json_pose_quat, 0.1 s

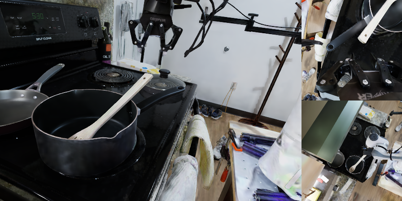R 450 58 187, 1 1 -100, 93 38 2, 44. Camera 300 523 300, 25 -86 -44, -94 -33 12
{"arm": {"position": [0.450, 0.058, 0.187], "rotation": [0.002, 0.559, 0.829, 0.009], "gripper": 0.044}}

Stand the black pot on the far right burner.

{"arm": {"position": [0.432, 0.102, 0.190], "rotation": [-0.002, 0.569, 0.822, 0.001]}}
